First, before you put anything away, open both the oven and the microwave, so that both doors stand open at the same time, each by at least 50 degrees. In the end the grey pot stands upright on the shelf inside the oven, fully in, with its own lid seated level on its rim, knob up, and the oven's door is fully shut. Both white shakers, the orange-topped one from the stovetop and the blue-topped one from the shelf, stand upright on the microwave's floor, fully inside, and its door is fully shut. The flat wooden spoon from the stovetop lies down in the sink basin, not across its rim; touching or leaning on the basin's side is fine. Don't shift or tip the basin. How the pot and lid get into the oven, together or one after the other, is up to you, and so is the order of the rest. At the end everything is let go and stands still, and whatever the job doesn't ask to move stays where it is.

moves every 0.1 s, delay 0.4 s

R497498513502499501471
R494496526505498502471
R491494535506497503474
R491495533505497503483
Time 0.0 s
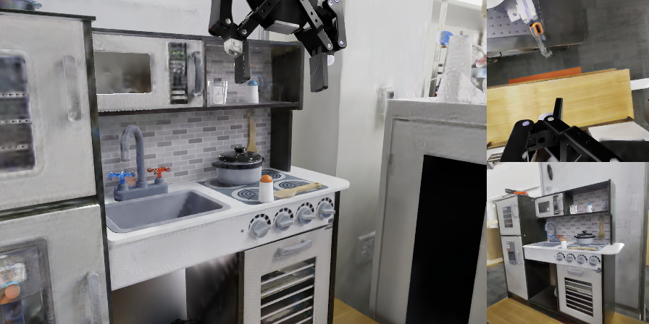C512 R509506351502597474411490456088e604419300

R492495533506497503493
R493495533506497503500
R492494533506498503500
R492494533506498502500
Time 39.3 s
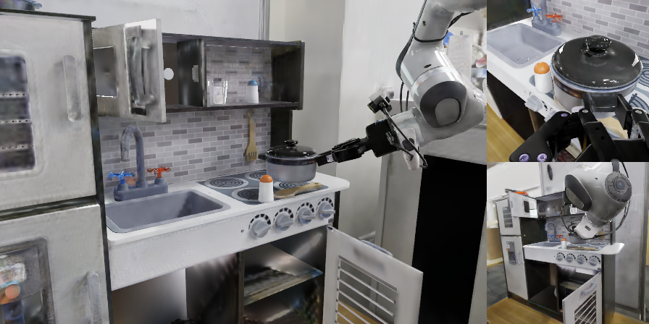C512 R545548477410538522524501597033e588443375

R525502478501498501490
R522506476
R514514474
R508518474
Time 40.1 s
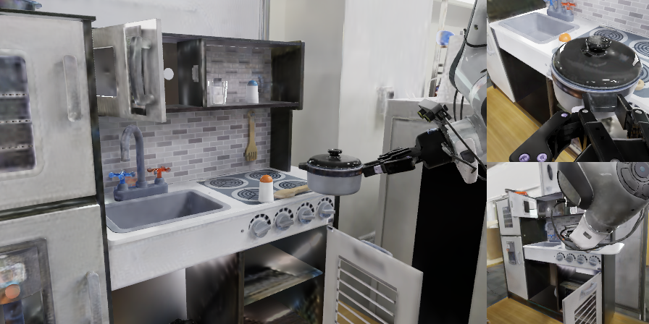C512 R566552461410538521523500597033e596439372

R488523480
R489523481
R489524481501499500490
R488524481
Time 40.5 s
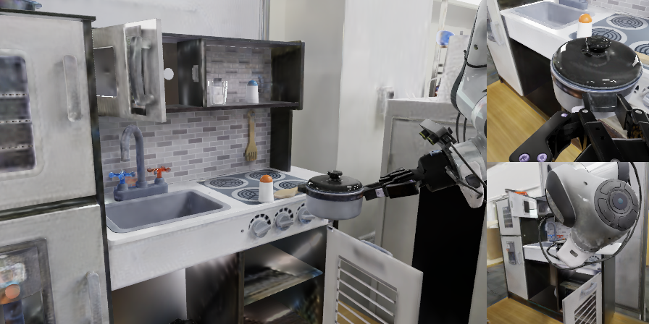C512 R564563452409538519521501598033e595441374

R487524483
R487524482
R486526485500502500490e501512509
R485527490500504500490e500513510
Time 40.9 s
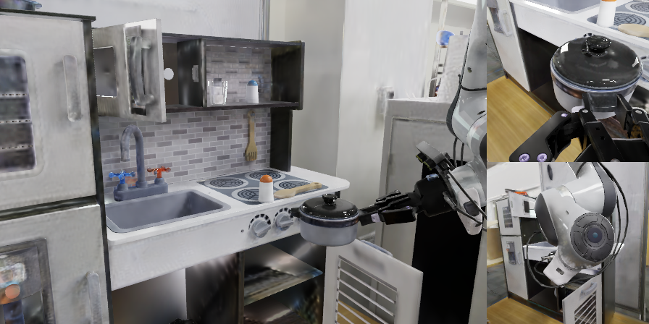C512 R559574443409538518519501598033e594445377

R483527497501508501490
R483527500501510501490
R481527505501512500490
R480525509500514500490
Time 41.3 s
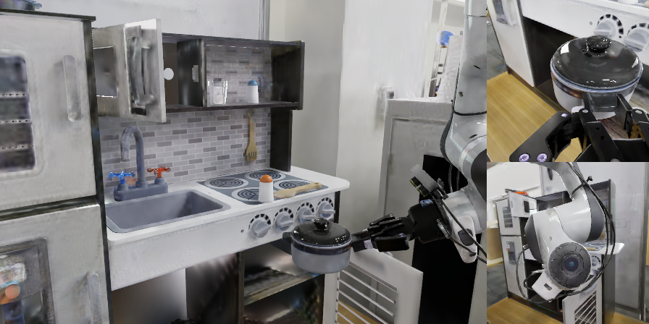C512 R554585437410538519521501598033e592450382

R480523515501515500490
R480523516501515500490
R480521520500514500490
R479519520500512500490
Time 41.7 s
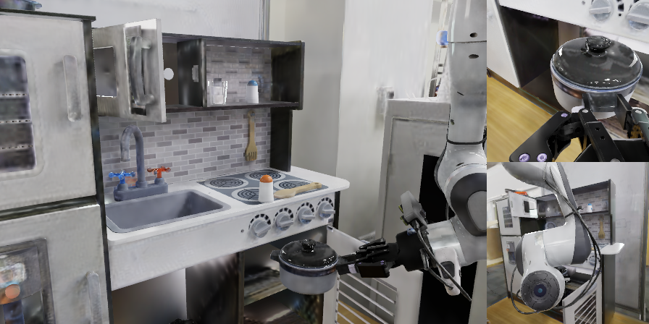C512 R548597437414538533536501593033e590457386

R478516523501510500490
R479514525501509500490
R479511526500507500490
R479508528500505500490
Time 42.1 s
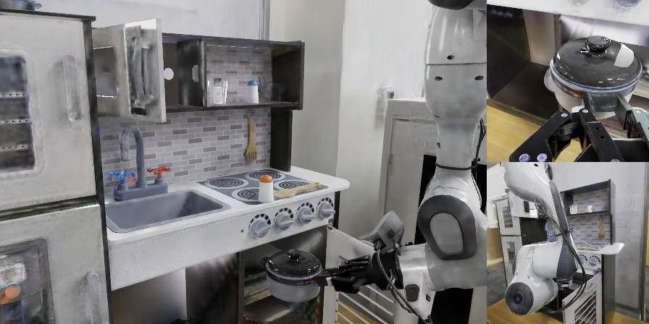C512 R540607444422538550555501584033e586465390

R478505529500503500490
R479505529500503500490
R479504529
R480504528500502501490
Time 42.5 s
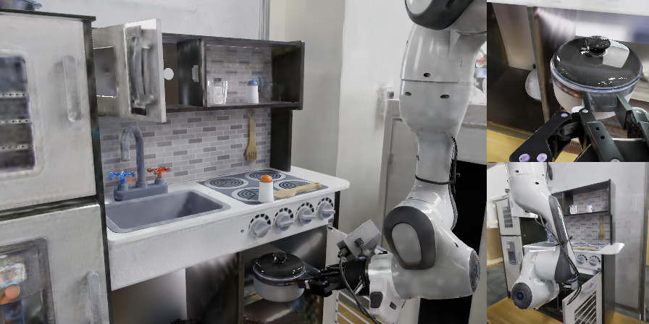C512 R532613454429538559564500577033e581472392

R487502517
R489502515
R489501515500502500490
R487501519
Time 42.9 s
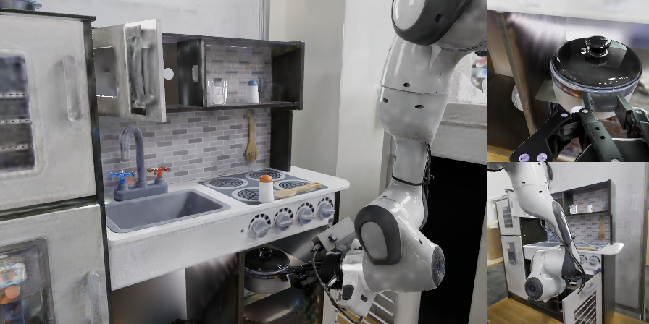C512 R524615466431538562567500574033e577477393

R489501511e502507502
R494502508e505507503
R497503509
R495503508
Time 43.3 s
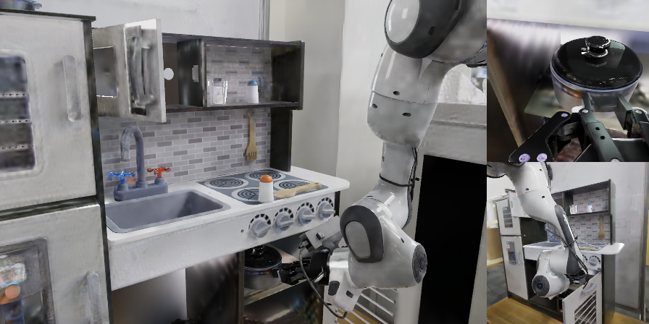C512 R520617472433538563568500573033e575482393

R492503505
R494501506
R496501507
R496502506
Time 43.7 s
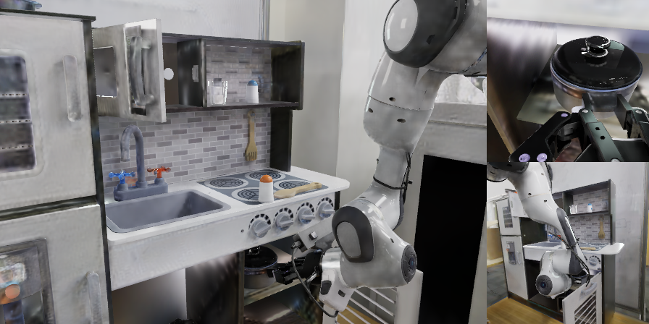C512 R518619476433538564569500572033e575485394

R496501504e505505502
R497499502e506502502
R499498501
R499498501
